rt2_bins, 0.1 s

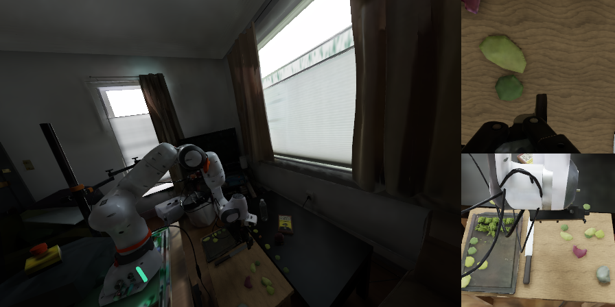R 504 2 127, -3 -2 -100, -6 100 -2, 53. Camera 255 -620 885, 37 90 -22, 89 -41 -18

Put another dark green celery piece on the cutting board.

0 131 114 119 128 128 129 98
